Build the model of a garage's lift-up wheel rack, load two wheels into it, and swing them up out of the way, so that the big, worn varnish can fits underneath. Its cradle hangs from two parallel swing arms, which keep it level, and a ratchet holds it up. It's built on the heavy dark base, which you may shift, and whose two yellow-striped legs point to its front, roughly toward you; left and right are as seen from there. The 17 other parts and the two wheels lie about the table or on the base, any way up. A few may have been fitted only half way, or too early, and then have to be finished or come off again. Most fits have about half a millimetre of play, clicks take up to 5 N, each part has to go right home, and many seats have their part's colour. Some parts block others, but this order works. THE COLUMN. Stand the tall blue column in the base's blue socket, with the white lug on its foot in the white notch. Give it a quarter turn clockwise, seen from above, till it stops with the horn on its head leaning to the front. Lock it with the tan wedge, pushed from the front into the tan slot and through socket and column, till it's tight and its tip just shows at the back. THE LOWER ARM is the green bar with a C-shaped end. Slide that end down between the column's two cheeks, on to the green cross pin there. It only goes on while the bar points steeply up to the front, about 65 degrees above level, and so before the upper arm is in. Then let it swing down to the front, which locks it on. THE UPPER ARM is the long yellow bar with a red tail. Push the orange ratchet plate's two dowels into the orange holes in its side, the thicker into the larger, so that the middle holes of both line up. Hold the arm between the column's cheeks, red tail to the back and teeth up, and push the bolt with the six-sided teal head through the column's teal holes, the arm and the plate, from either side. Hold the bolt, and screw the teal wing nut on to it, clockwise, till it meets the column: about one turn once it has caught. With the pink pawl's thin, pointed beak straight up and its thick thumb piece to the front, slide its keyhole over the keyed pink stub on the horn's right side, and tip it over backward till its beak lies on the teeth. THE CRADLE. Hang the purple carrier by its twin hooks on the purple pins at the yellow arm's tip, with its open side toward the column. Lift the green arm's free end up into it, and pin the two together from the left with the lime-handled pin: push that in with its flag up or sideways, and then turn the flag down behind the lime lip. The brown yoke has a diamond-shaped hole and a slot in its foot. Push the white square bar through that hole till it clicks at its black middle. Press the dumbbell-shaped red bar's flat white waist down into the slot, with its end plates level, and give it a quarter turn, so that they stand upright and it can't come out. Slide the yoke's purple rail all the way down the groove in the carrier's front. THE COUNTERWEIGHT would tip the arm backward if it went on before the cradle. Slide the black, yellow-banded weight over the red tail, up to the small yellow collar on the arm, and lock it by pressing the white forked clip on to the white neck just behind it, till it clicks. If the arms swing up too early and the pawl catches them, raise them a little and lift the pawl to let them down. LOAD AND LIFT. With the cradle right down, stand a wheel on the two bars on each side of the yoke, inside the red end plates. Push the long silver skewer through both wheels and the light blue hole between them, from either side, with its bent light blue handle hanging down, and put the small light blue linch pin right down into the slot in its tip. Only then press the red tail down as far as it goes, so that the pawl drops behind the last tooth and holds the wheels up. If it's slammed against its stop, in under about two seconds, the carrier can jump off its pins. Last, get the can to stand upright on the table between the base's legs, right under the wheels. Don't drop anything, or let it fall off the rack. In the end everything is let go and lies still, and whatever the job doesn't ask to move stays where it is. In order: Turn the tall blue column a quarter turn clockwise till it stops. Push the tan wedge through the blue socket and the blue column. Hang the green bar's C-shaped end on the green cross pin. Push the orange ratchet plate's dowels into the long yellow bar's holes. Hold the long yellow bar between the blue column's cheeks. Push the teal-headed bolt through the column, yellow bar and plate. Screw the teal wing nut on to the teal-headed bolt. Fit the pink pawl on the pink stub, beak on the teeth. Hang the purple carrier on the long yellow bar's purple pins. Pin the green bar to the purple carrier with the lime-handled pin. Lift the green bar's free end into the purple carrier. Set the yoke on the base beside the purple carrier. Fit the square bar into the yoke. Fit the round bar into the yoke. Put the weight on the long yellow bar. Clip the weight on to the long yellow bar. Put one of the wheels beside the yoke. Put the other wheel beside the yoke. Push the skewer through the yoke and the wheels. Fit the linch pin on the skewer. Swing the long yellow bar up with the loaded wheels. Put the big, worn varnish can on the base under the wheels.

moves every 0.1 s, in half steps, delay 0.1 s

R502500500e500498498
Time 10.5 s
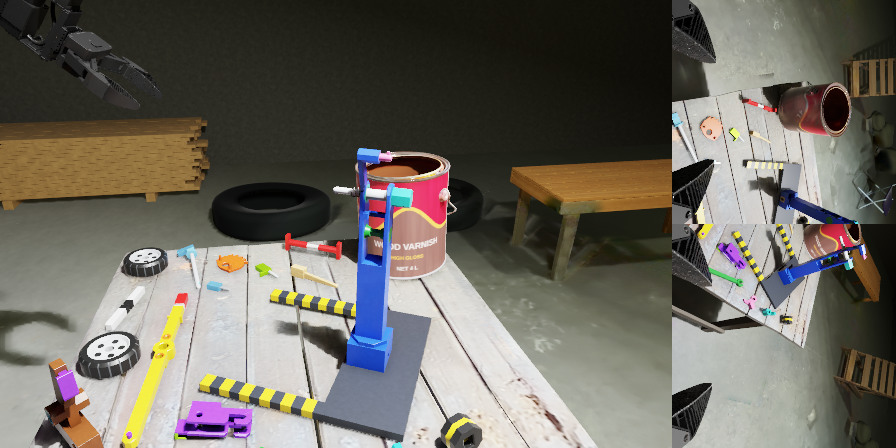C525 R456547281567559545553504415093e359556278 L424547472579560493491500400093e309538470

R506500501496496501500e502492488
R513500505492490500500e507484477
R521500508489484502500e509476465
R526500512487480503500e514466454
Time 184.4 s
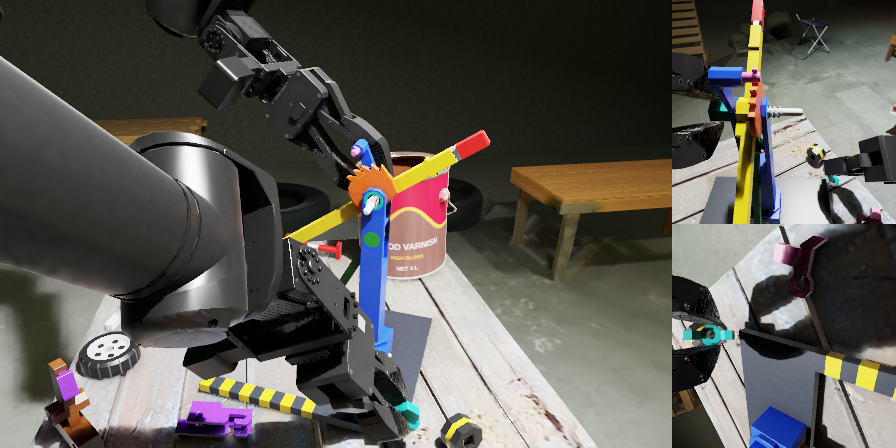C525 R520608352552582525506468595020e446497284 L517555394570564468440577521021e423470468

R491504484480478490490e499498496
R495502483480482490490e498500498
R499500487482486490490e498500498
R498500491486488491490e500500500
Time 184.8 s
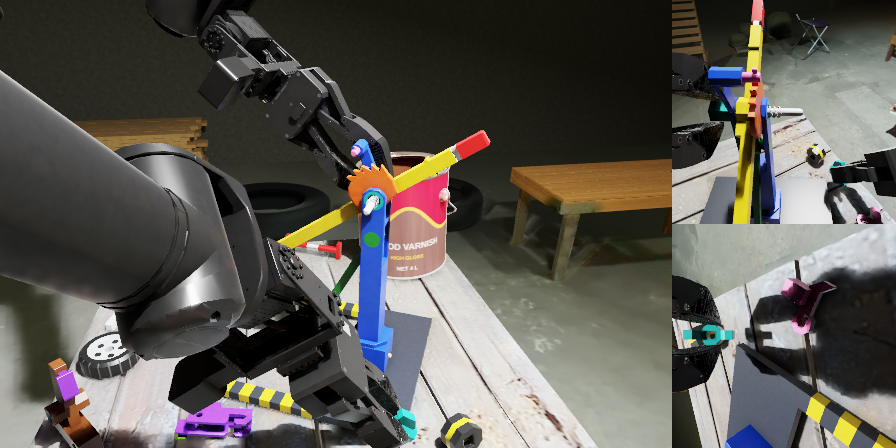C525 R519609349555581520489483598020e446497284 L517555394570564468440577521021e423470468

R500500492489488494490e500500500
R500502492491490494490e500500498
R503496495493494494490e500500500
R501498496495498497490e500500500
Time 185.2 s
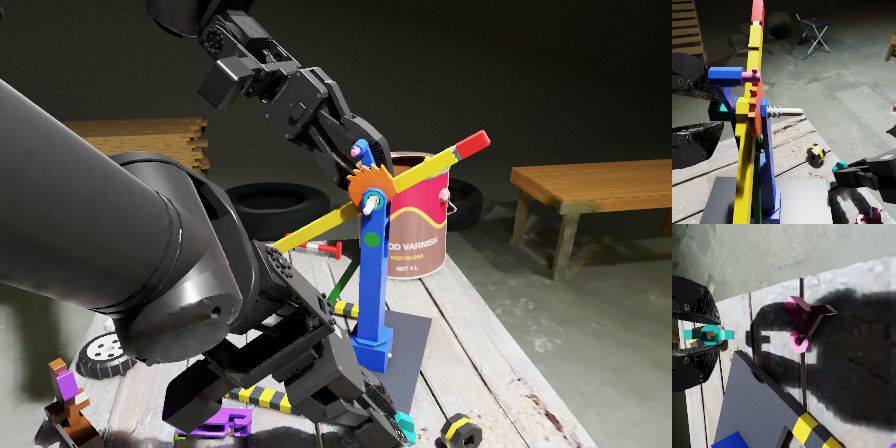C525 R518609347558579519482491598020e446497283 L517555394570564468440577521021e423470468

Re500500500
hold
hold
hold
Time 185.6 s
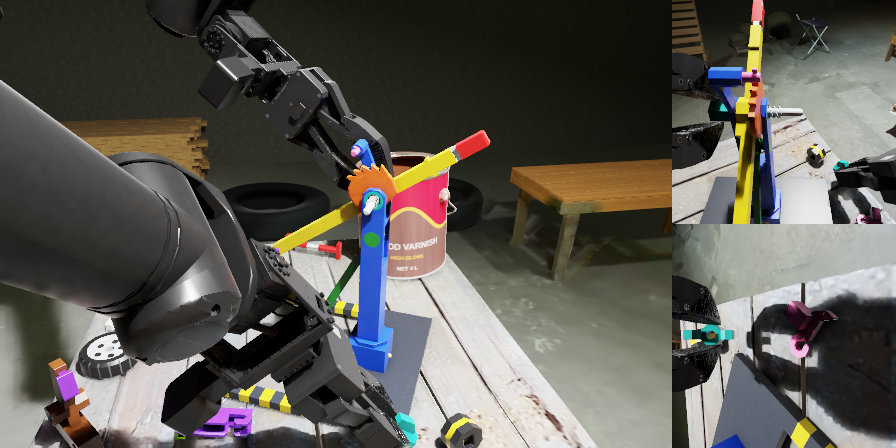C525 R519609347558579517481492598020e446497283 L517555394570564468440577521021e423470468

hold
Re500500500
R500500498494494499490e500498502
R500502492489490496490e502498502
R503500486484488490490e503496505
R504498482480484488490e503492505
R504496482474478486490e503492507
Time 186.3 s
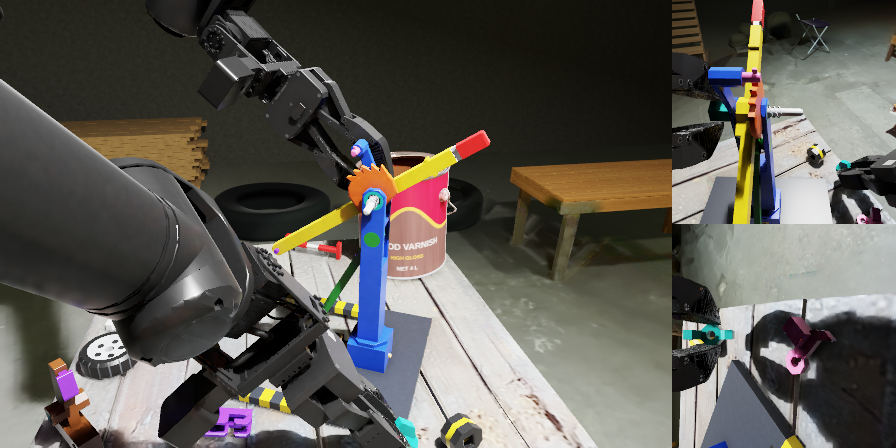C525 R519609345561578515473502596020e446497284 L517555394570564468440577521021e423470468

R509494477471476484490e505490507
R513488478467474481490e504490509
R513484476464470478490e504488509
R519478477463468474490e504486509
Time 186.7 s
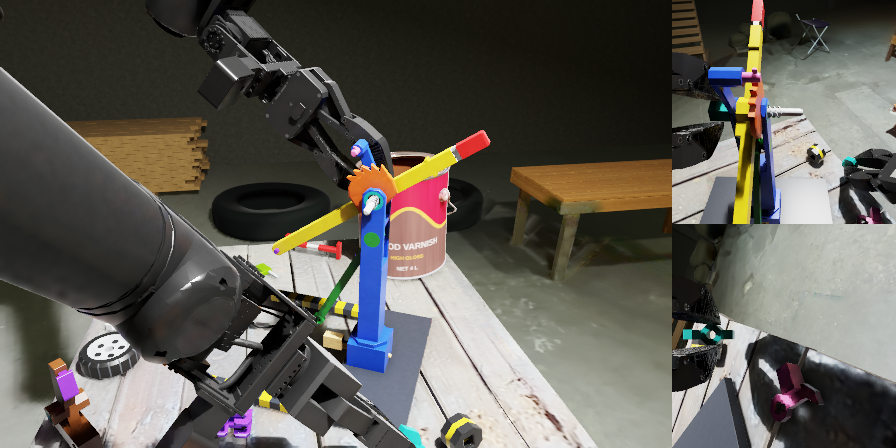C525 R520608341567574510460524589020e447495285 L517555394570564468440577521021e423470468

R523472478459466471490e506486511
R524464483460466469490e506484511
R527454489460464465490e504484511
R528446496461462461490e504484511
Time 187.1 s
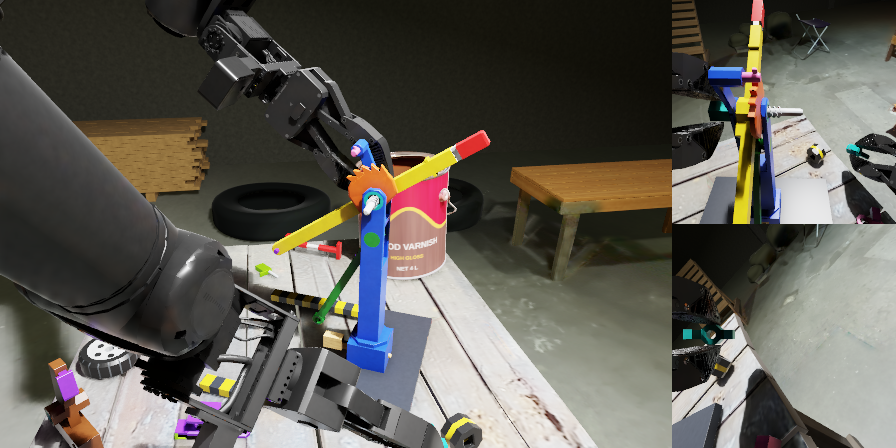C525 R525601337581558509449560562020e448492287 L517555394570564468440577521021e423470468

R523442505461460461490e504482511
R519436516462460459490e503482513
R515430526466460456490e503482513
R507428536468458457490e504482511
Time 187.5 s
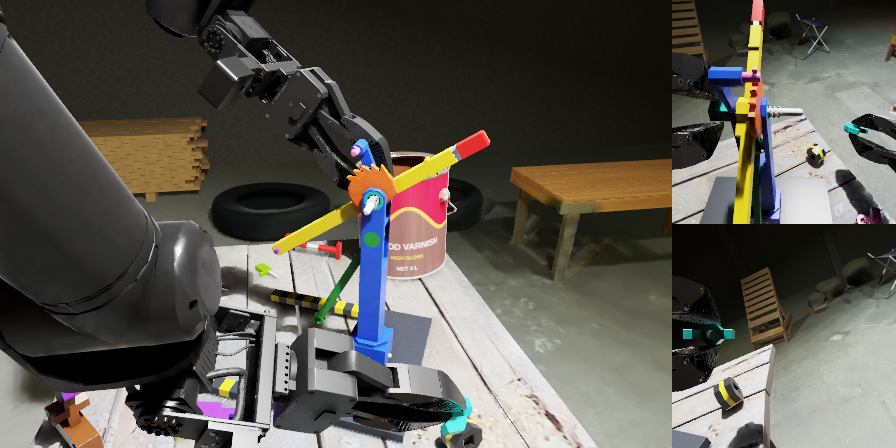C525 R530588339591537521459587528020e448489289 L517555394570564468440577521021e423470468

R498428540470458457490e502482511
R488428547474458458490e502482511
R479432551478458459490e502482511
R468438553482458461490e502482511
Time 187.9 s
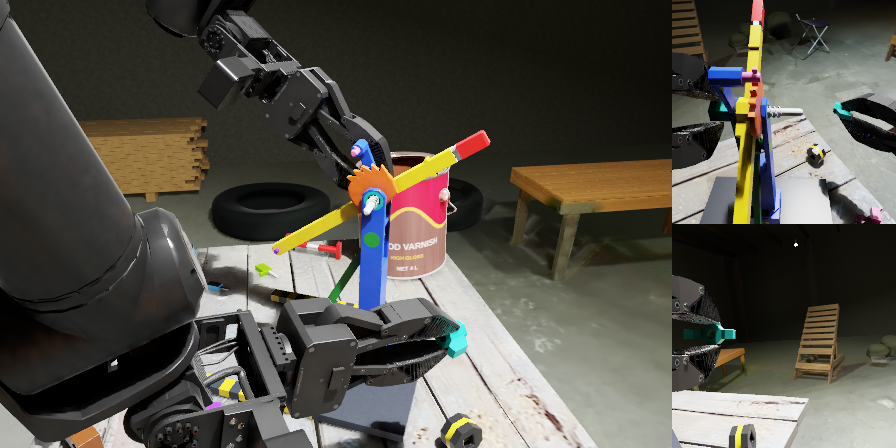C525 R529575347590517541481598503020e449487291 L517555394570564468440577521021e423470468

R461444551483458464490e500482510
R455450548485460466490e500482508
R452454543488464471490e500484508
R451460539491468474490e499486506
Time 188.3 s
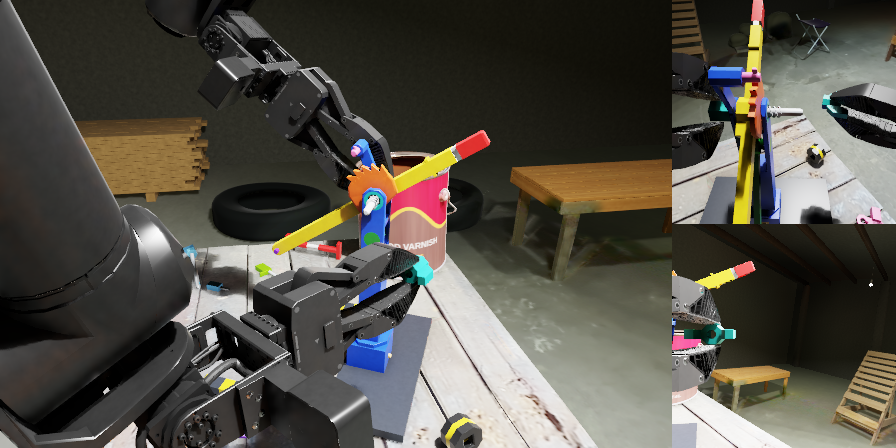C525 R520562359573499568512599489020e449483293 L517555394570564468440577521021e423470468

R454466533492470478490e499488506
R458476526495474483490e501490506
R465480519497480485490e501492506
R475488513496486489490e499494504
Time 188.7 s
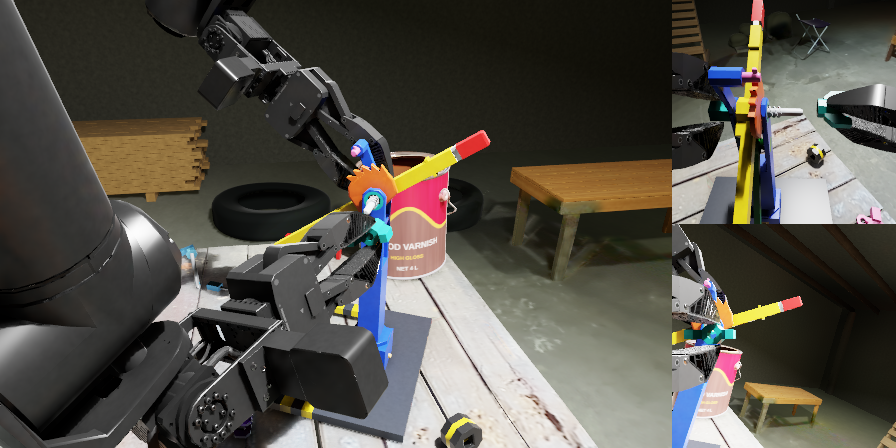C525 R510556366557492582529595489020e449481294 L517555394570564468440577521021e423470468

R486490507497492493490e500494502
R495494503e500496500
hold
hold
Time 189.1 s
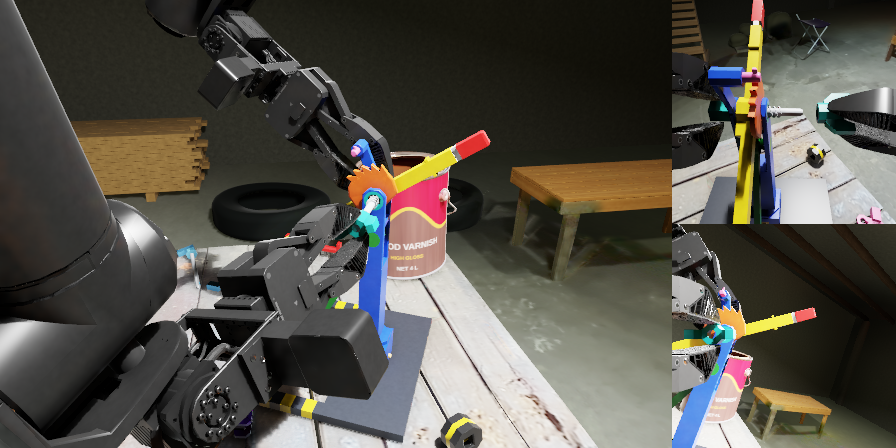C525 R507555368553491585533594490020e449481295 L517555394570564468440577521021e423470468

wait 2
R503498505e502498502
R506498518500502502490e502498509
R508498522e504498511
R503498515e502500509
R501500504
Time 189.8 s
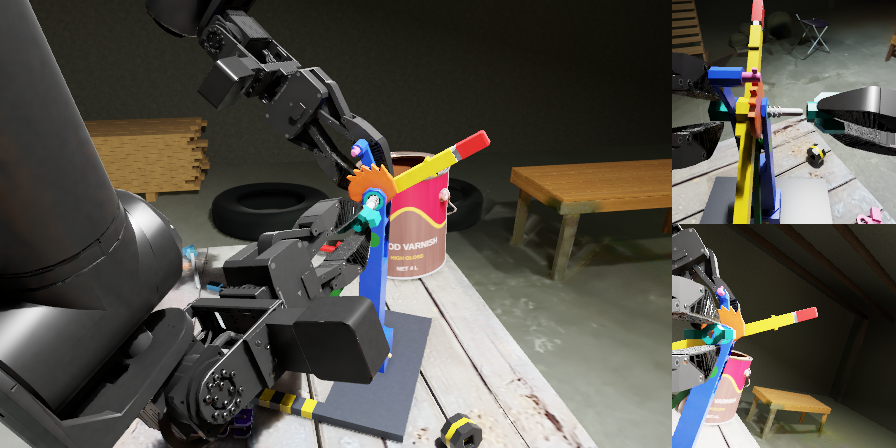C525 R508554370553492584532594489020e449480296 L517555394570564468440577521021e423470468

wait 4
R502502502
R501502504e508492532
R503502505e510490541
R501502504
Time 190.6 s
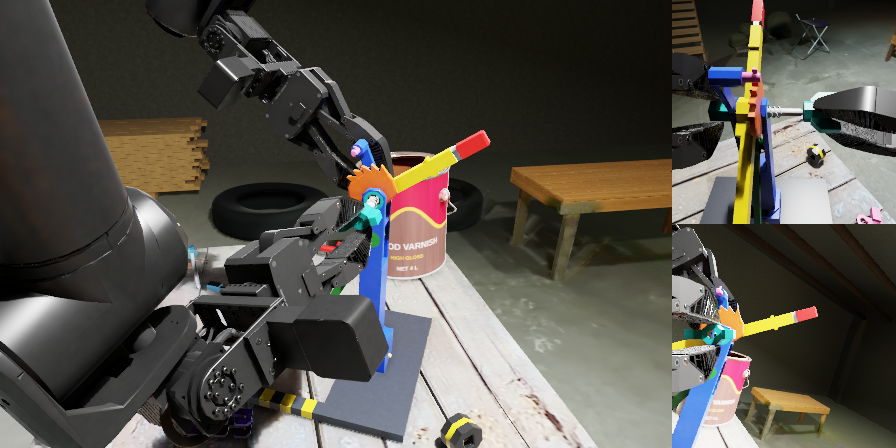C525 R508555371553491584532594490020e450480299 L517555394570564468440577521021e423470468

R504498501
R504496503
R505496505e504496519
R505496505e504496519
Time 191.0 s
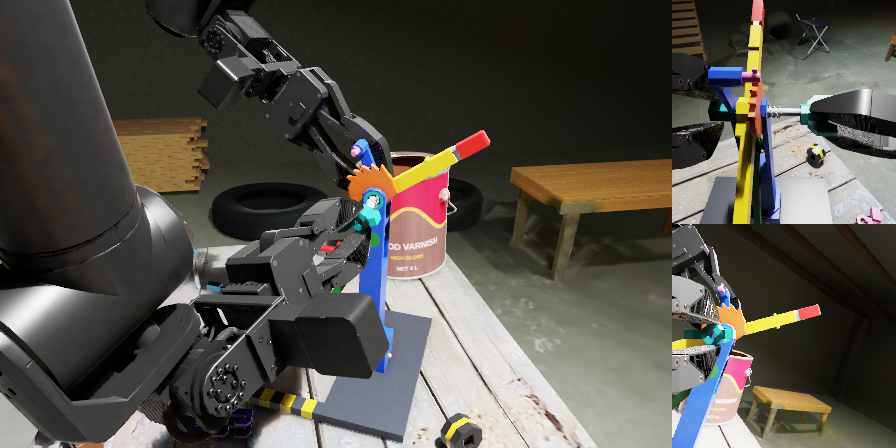C525 R508555372553492584532594489020e451479302 L517555394570564468440577521021e423470468

R503498505
R503498505
R503498505
R503498505
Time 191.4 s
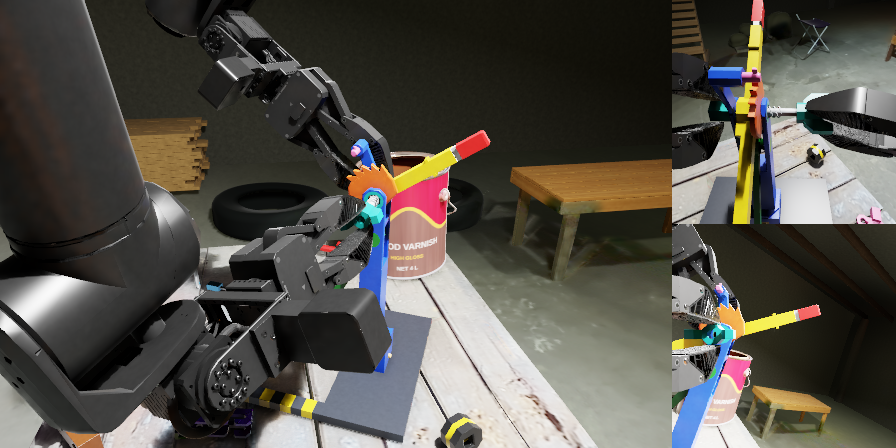C525 R509555373553492584532594489020e451479304 L517555394570564468440577521021e423470468

R501500504
R503500507
R503500507
R501500504
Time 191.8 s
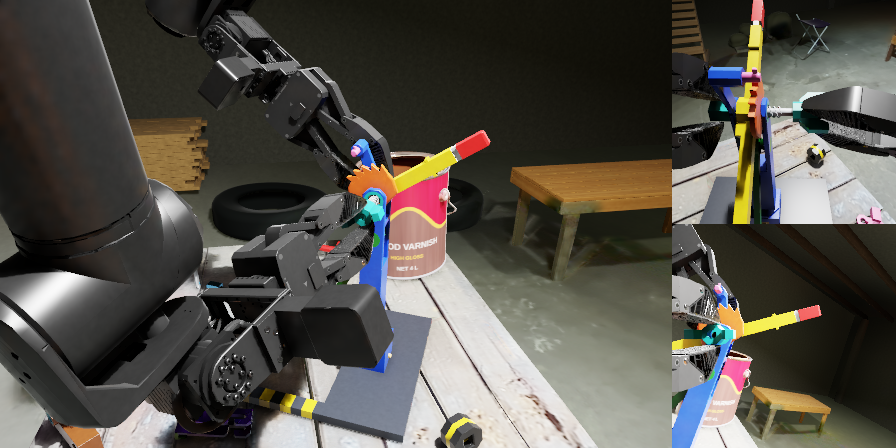C525 R509554374553492584532594489020e452479305 L517555394570564468440577521021e423470468

R501500504
R503502505
R503502507
R501502504
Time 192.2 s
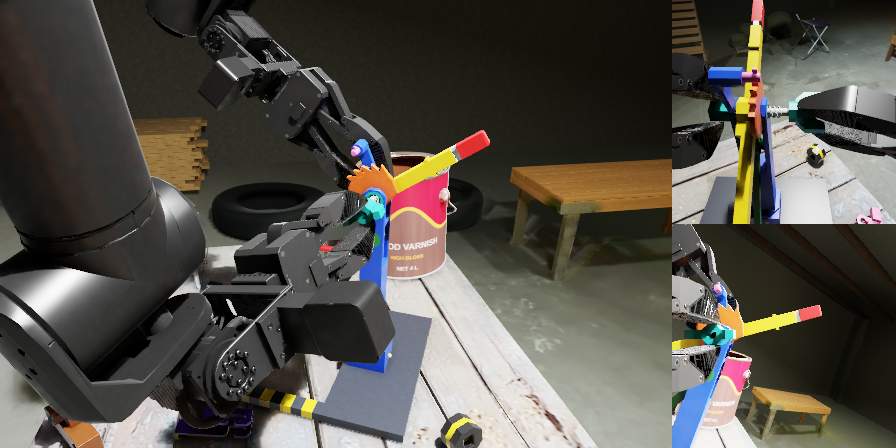C525 R510554375553492584532594489020e452479305 L517555394570564468440577521021e423470468

R501500504
R501500506
R503500507
R503500507
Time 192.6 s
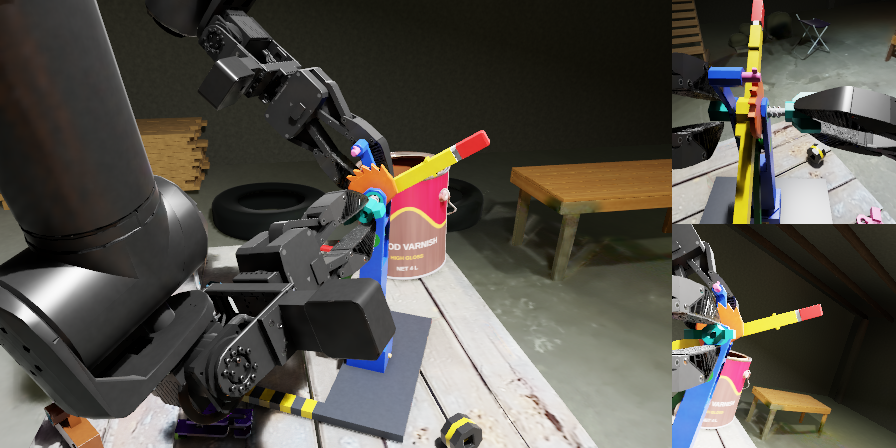C525 R510554376553492584532594489020e452479306 L517555394570564468440577521021e423470468

R501500504
R501500504
R503500507
R503500507
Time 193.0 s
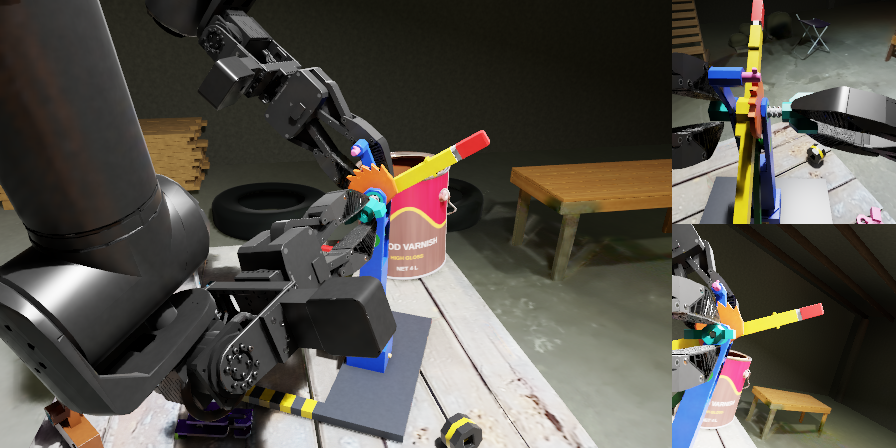C525 R510555376553492584532594489020e452479306 L517555394570564468440577521021e423470468

R503500507
R501500506
R501500506
R501500506
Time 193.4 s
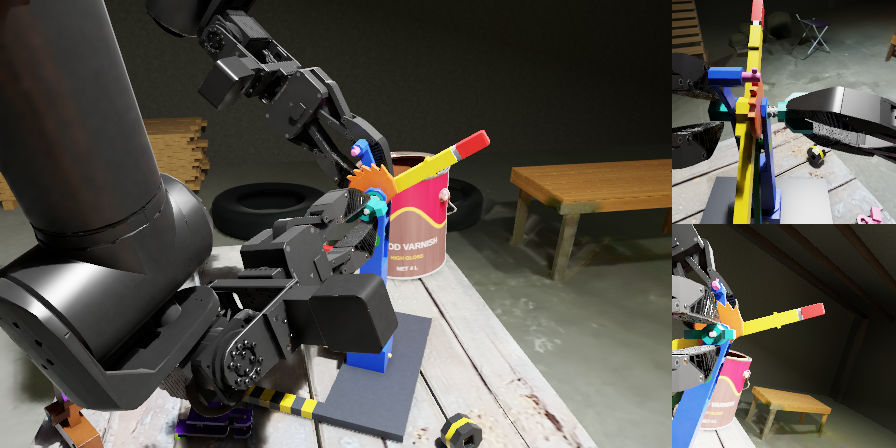C525 R510555377553492584532594489020e452480307 L517555394570564468440577521021e423470468

R503498507
R500500500
R500500500
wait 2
R500500500505500515490
R500500500510500531490
R502498500511500535490
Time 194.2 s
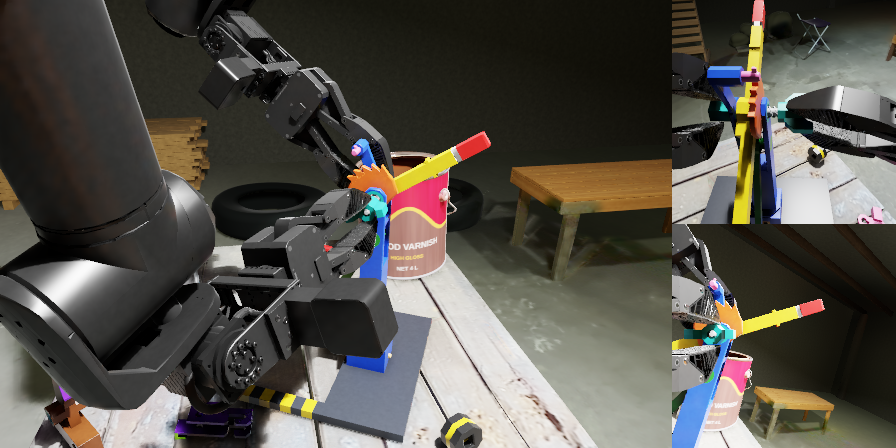C525 R511555378554494584525597492020e452479306 L517555394570564468440577521021e422470468

R502498500511500533490
R502500500511500533490
R502500500511500535490
R502500502511500535490
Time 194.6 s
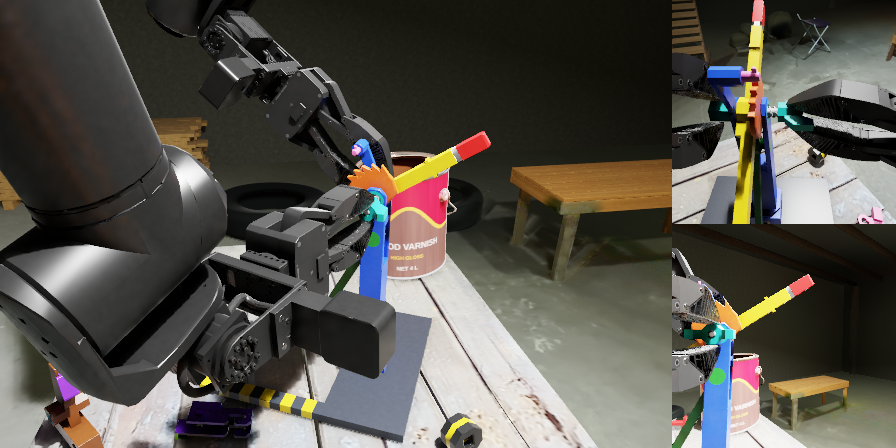C525 R511555378555500584500600500020e450476301 L517555394570564468440577521021e422470468

R502498502511500535490
R502498502511500535490
R502500502511500535490
R502500502511498535490
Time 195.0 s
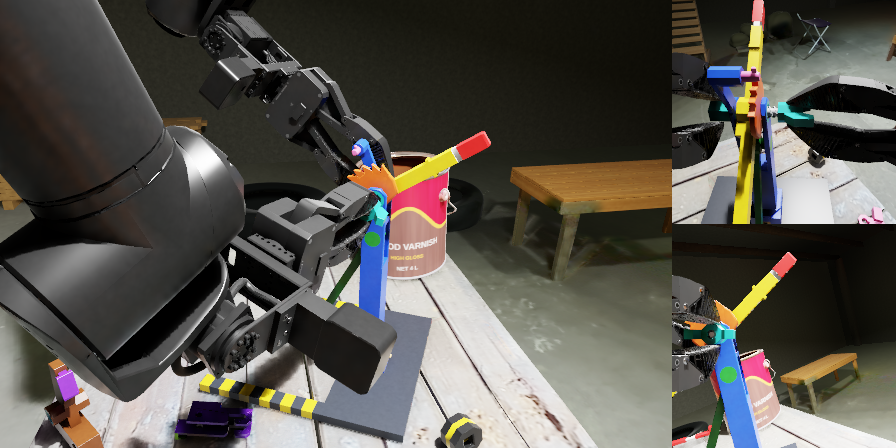C525 R511555378554507584474596509020e448475297 L517555395570564468440577521021e422470468

R502500502511498535490
R500500500511500535490
R500500502511500535490 L499498496
R500500502511500533490 L499498496
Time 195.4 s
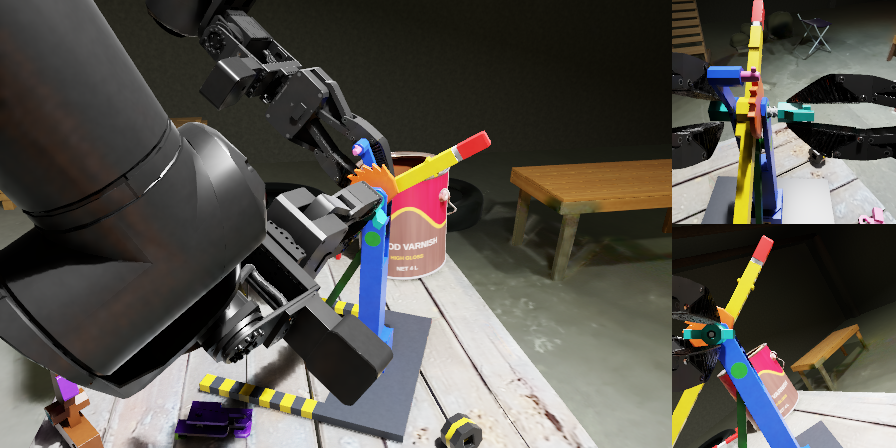C525 R511555378551514585450585516020e447475293 L517555395570564468440577520021e422470468

R500500502511500533490
R500500502513500535490
R500500502513498535490 L499498496
R500500502511498535490 L499498496
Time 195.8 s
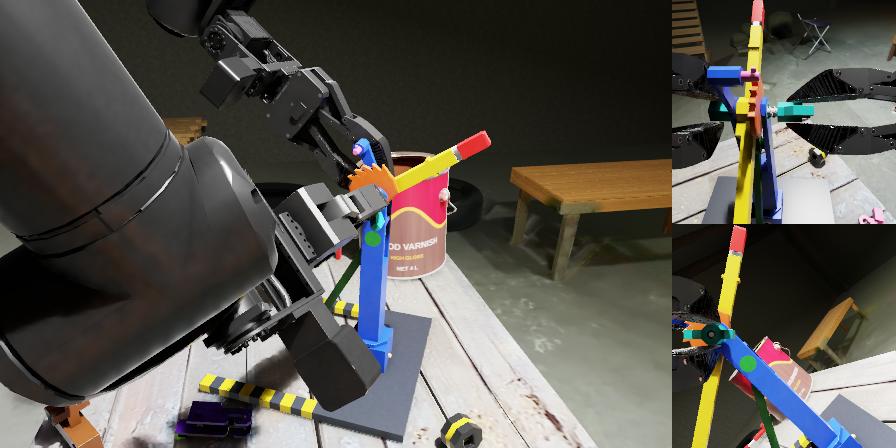C525 R511555378547519586430568523020e446477290 L517555395570564468440577520021e422470468

R500500502511500535490 L499498496
R500500502511500535490 L499498496
R498500502513500535490 L497498495
R498500502513500535490 L497498495
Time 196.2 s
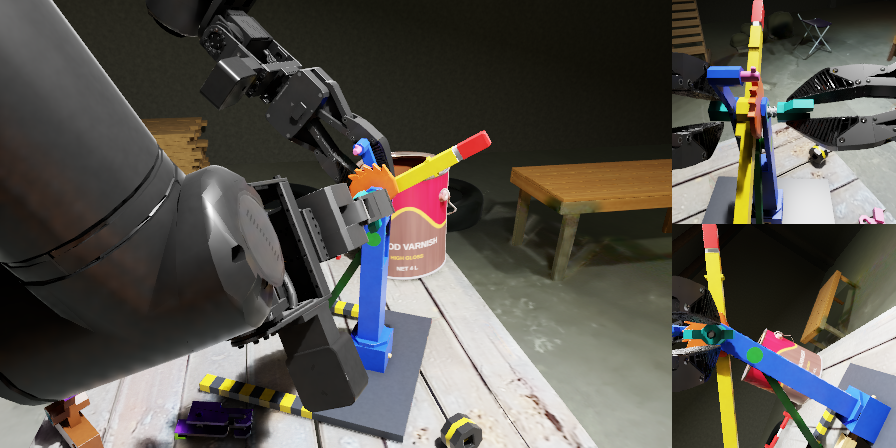C525 R511555378541523588415546527020e446478288 L517555395570564468440577520021e422470468

R500500502513500535490 L499498496
R500500502513500535490
R499500504513502535490
R499500504511502535490
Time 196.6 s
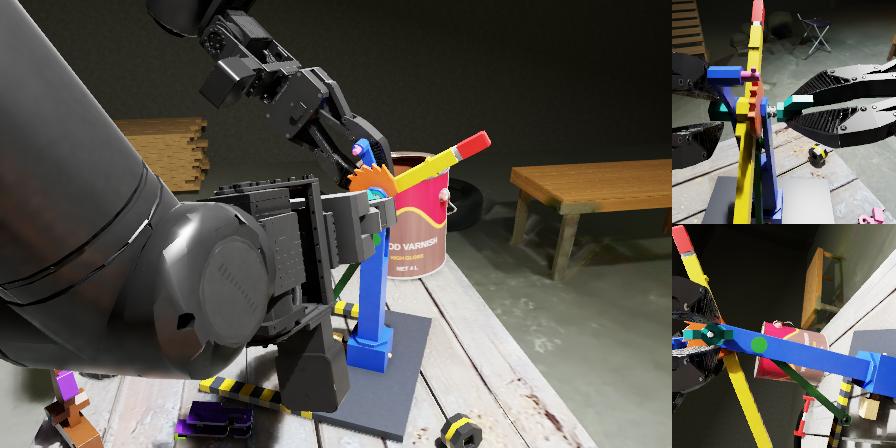C525 R511555378534525591407520530020e445479286 L517555395570564468440577521021e422470468

R499500504511500535490
R497500504513500535490 L499500496
R497500504513500535490 L499500496
R497500504513500535490 L499498496
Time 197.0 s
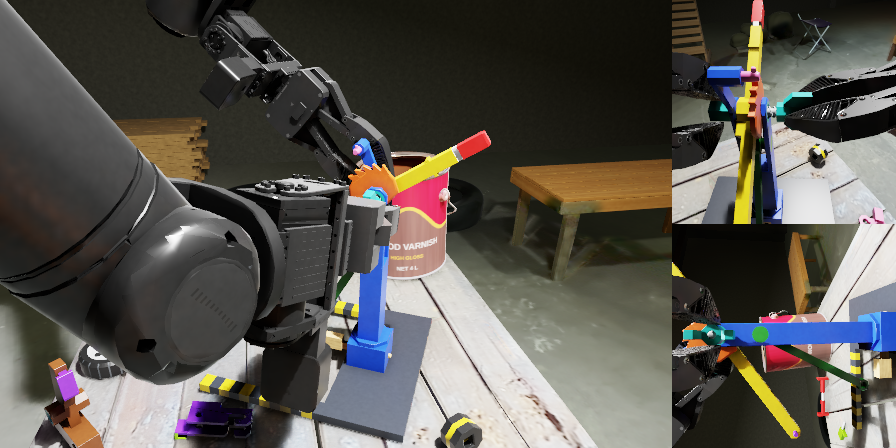C525 R510555378528525593405493531020e444480284 L517555395570564468440577520021e422470468

R499500504511500535490
R499500504513500535490
R497498504513500535490
R497500504513500535490
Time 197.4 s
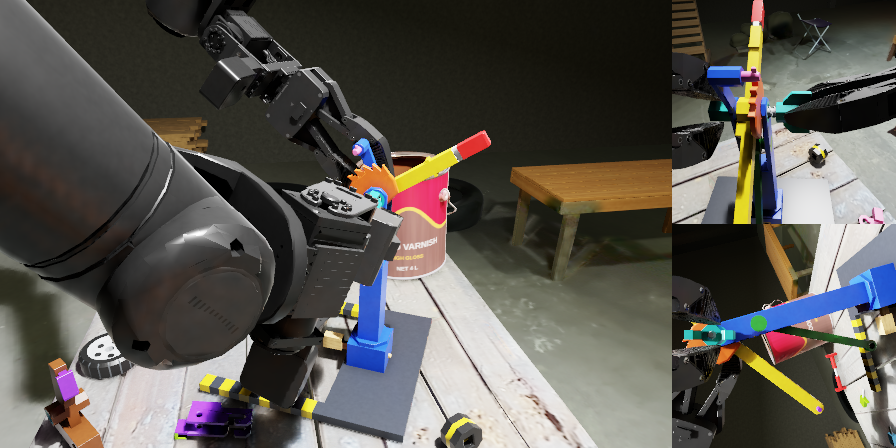C525 R510555378522524595411466529020e443482283 L517555395570564468440577521021e422470468

R499500504511500535490
R499500504511498535490
R499498504511498535490
R499500504513500533490
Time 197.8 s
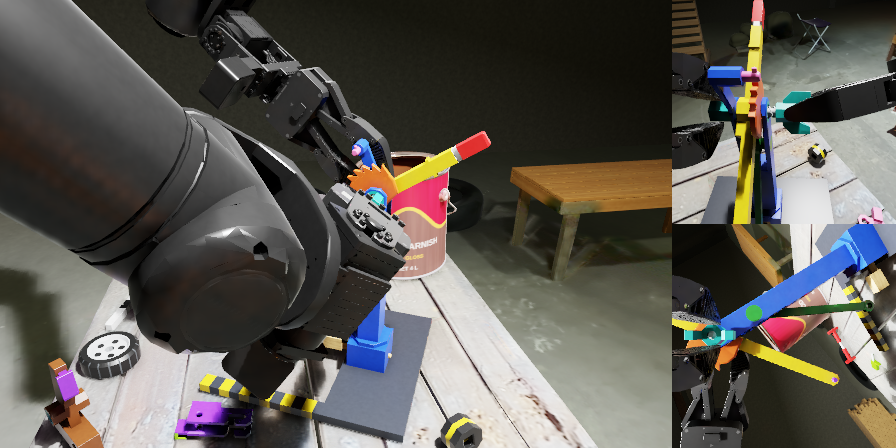C525 R510555378516521597423442525020e444483284 L517555394570564468440577521021e422470468

R499500504513500533490
R499500504513500535490
R499498506511500535490
R499500506511498535490
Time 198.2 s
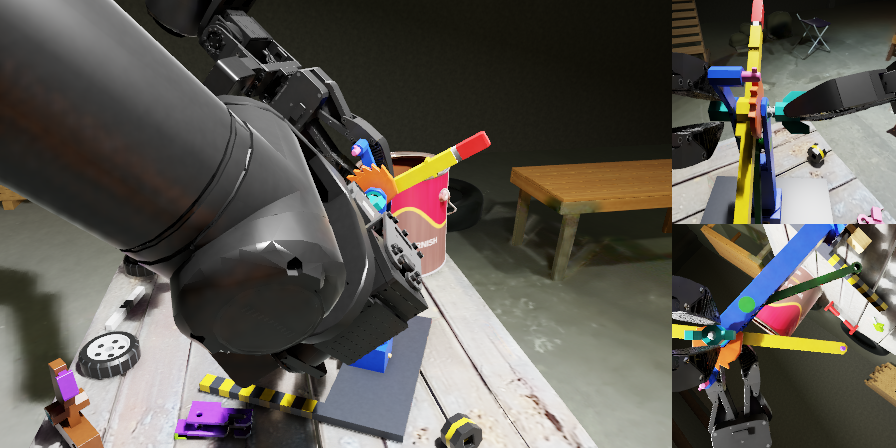C525 R510555378512516598438424520020e446485286 L517555394570564468440577521021e423470468

R499500506511498535490
R501500506513500535490
R501500506513500533490
R499500506508500520490
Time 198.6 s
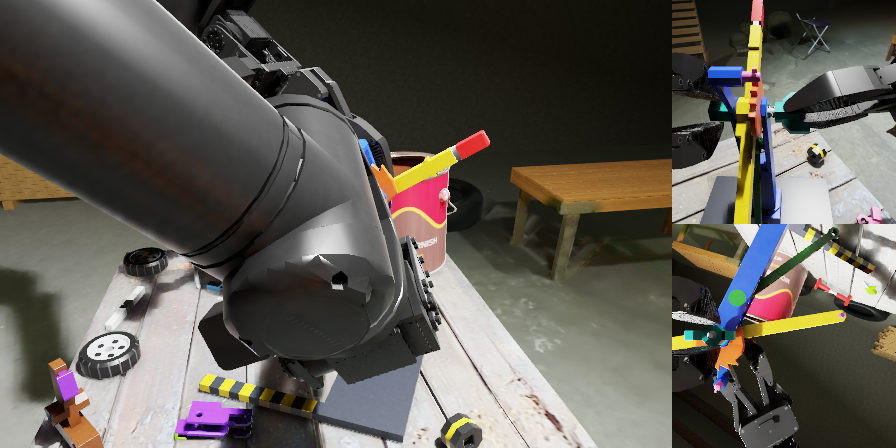C525 R510555378509510599463408512020e449489290 L517555394570564468440577521021e423470468

R499500506
R499500504
R499500504
R499498506
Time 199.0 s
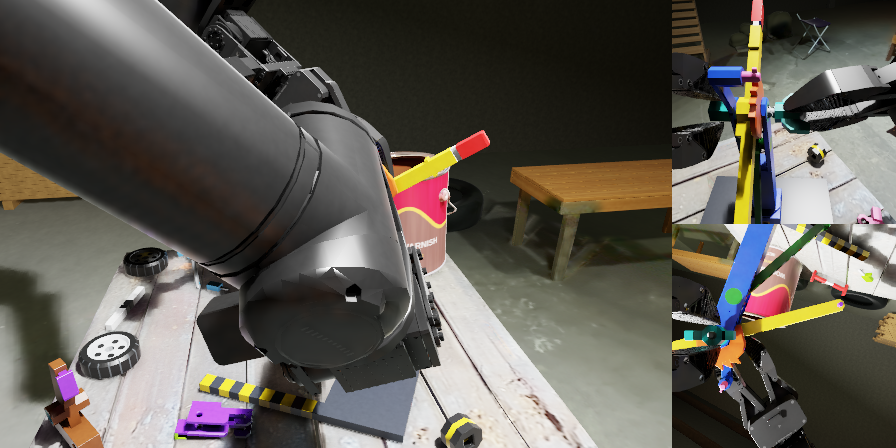C525 R510555378508508599468406510020e449490292 L517555394570564468440577521021e423470468

R499498506
R499500504
R499500504
R499498506500498500540
R499498506500498500540
R499500504500500498536
R501502496500500500519
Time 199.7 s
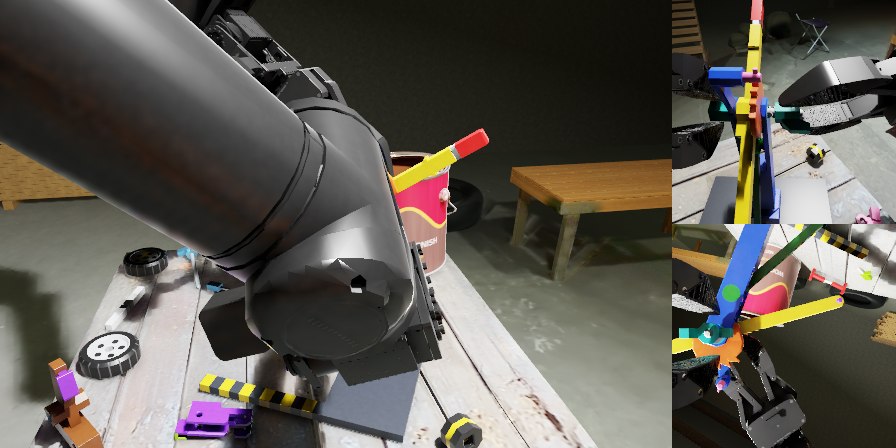C525 R510555380507508599468406510048e450490292 L517555394570564468440577521021e423470468

R498502498500500500506
hold
hold
hold
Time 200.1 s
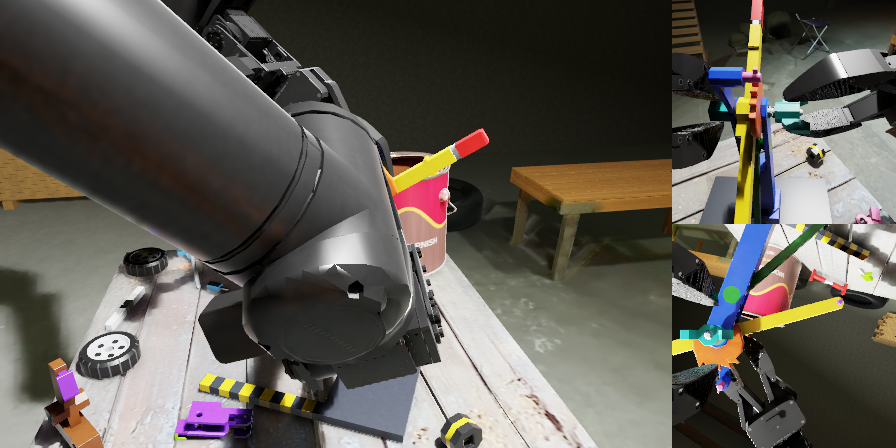C525 R510555379508508599468406510060e449490292 L517555394570564468440577521021e423470468

hold
R500500500495500485500
R500500500490500471500
R500494500489500467500
R500494500489500465500
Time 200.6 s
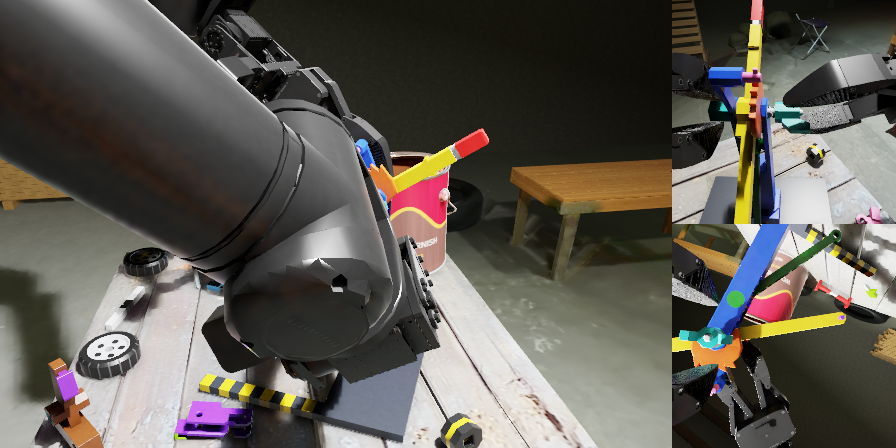C525 R510556379509512599455412514060e448489289 L517555394570564468440577521021e423470468

R498496500489500465500
R496498499489500465500
R498496500489500465500
R498496500489500467500
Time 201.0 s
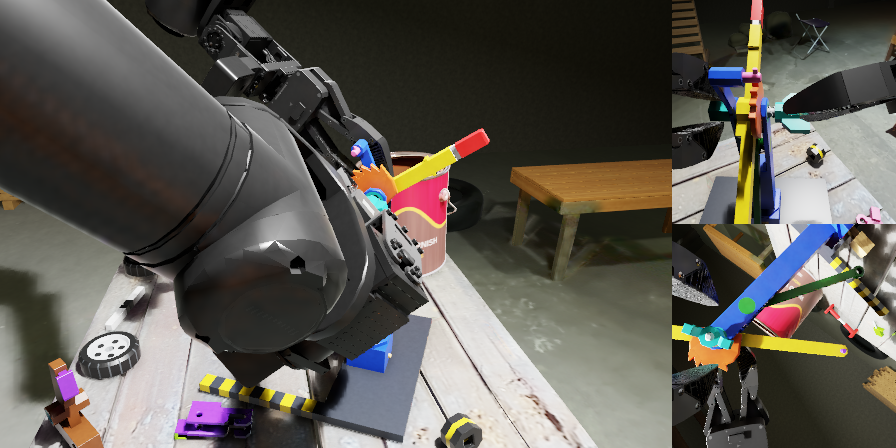C525 R510556379513517598434428522060e445486285 L517555394570564468440577521021e423470468

R498496500489500465500
R498498500489500465500
R498500500489500467500
R500498500489498467500
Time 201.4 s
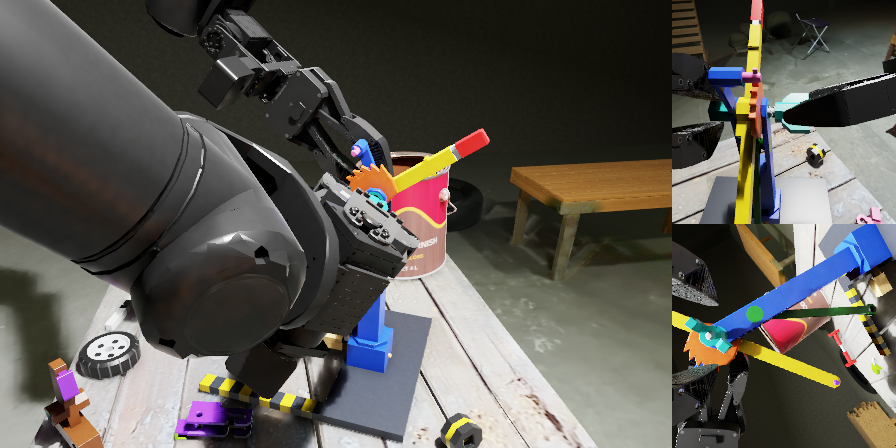C525 R511555379518522596418450527060e443484282 L517555394570564468440577521021e423470468

R500498500489498465500
R500498500489500465500
R496500499489500467500
R498500500489500465500
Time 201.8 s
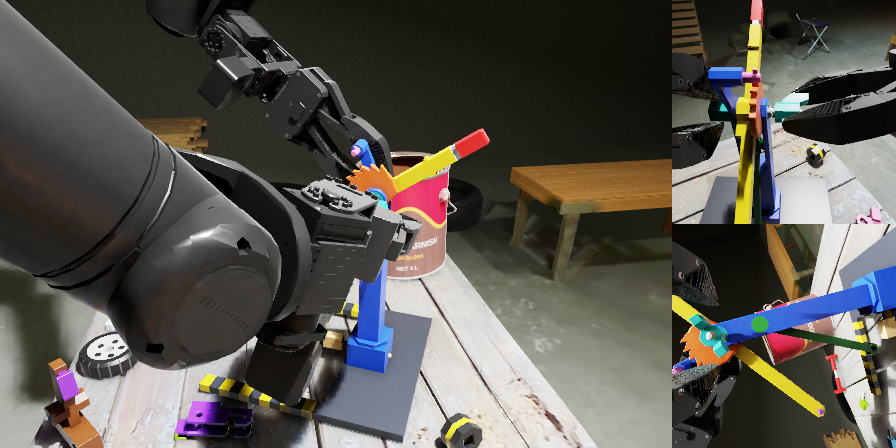C525 R511555379524524594408474530060e443483281 L517555394570564468440577521021e423470468

R500500498489500465500
R498502498489500467500
R498500500489500465500
R498500502487500465500
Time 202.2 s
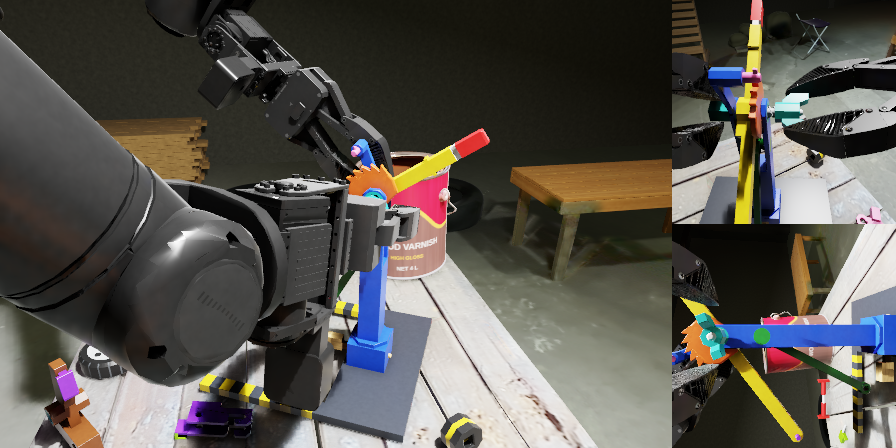C525 R511555379530525592405498531060e442483281 L517555394570564468440577521021e423470468

R498502500487500467500
R500498500489500467500
R500498500489500465500
R502498500487500465500
